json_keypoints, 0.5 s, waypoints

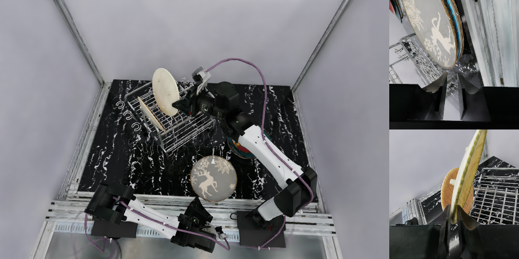R 319 58 394, 42 90 -9, 85 -42 -32, 6. L 51 -32 79, 67 -36 -65, -55 35 -76, 15. Camera -144 -25 994, 51 2 -86, 5 -100 1
{"right": {"points": [269.2, -50.9, 404.8, 308.1, 63.2, 398.2, 330.3, 52.1, 389.8]}, "left": {"points": [-28.9, 11.8, 157.4, 41.3, -25.4, 65.7, 60.9, -37.8, 92.5]}}

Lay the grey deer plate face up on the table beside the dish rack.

{"right": {"points": [278.7, -38.4, 362.7, 320.3, 74.4, 356.5, 337.3, 66.0, 350.1]}, "left": {"points": [-14.8, -6.2, 135.6, 55.5, -44.5, 44.6, 74.8, -56.1, 71.1]}}
